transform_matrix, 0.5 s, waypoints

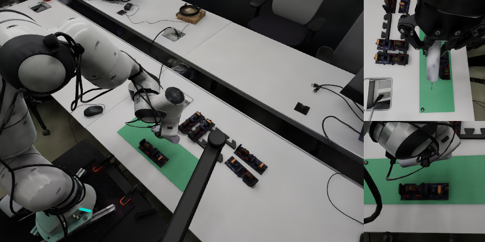R 459 -27 136, 0 23 -97, -100 -1 0, 42. Camera 145 -435 977, 41 39 -82, 69 -73 0
matrix: 0.011 -1.000 -0.003 0.459 -0.974 -0.011 0.225 -0.027 -0.225 0.000 -0.974 0.136; gripper: 0.042

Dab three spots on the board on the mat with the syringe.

matrix: 0.014 -1.000 -0.016 0.478 -0.826 -0.020 0.563 0.018 -0.563 0.005 -0.826 0.076; gripper: 0.001
